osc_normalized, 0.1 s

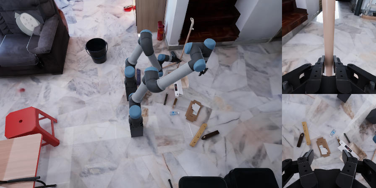R 521 -159 906, -5 -2 -100, -56 83 1, 60. L 609 370 479, 88 15 -46, 20 -98 7, 17. Camera -50 -978 1971, 8 53 -84, 99 -14 0

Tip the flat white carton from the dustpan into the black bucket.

[0.000, 0.000, 0.000, 0.000, 0.000, 0.000, -0.42, -0.054, 0.088, 0.019, -0.001, -0.002, 0.055, 1.00]
